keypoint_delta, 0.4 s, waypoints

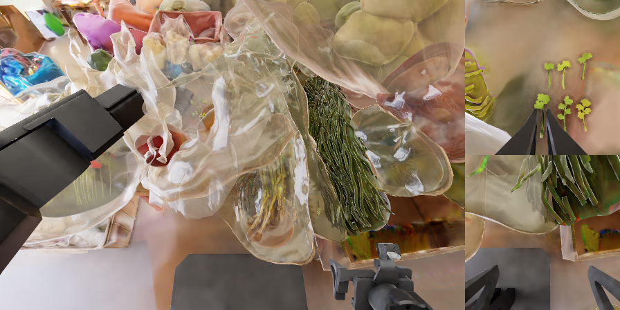R 277 531 17, 0 80 61, 100 0 0, 99. L -158 531 505, 22 88 43, 87 2 -49, 10. Base. Camera 566, 0 87 50, 100 0 0

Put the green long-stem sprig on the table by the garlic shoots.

R500500500 L500502500497501502505502497 B500500500
